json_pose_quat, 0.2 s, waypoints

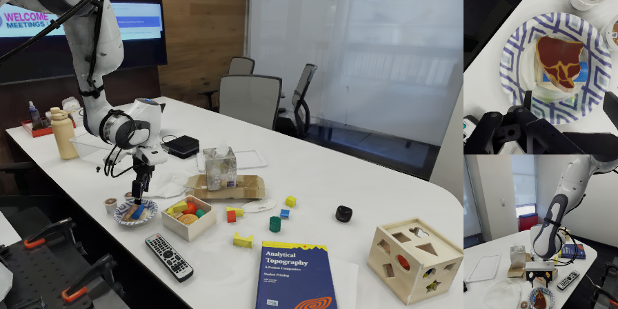R 474 175 89, -13 16 -98, 79 61 0, 76. Camera 35 -599 642, 69 58 -43, 64 -77 -1
{"arm": {"position": [0.474, 0.175, 0.089], "rotation": [0.093, -0.439, -0.893, -0.044], "gripper": 0.076}}

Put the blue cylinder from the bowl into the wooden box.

{"arm": {"position": [0.472, 0.180, 0.088], "rotation": [0.096, -0.438, -0.893, -0.046]}}
